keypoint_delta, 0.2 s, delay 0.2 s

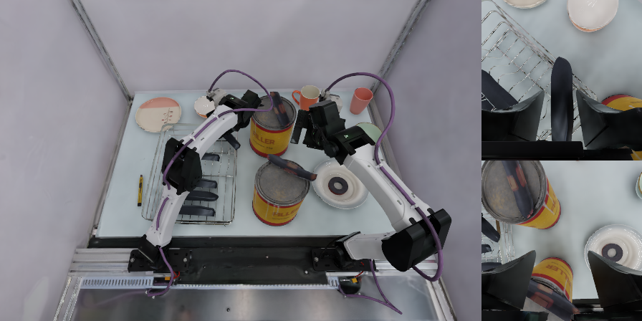R 204 703 506, 0 67 74, 98 16 -15, 87. L -96 815 639, -52 66 54, 75 6 65, 54. Camera 953, -2 86 52, 100 2 0

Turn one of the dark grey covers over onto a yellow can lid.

R500500500 L501509499499496502506502508
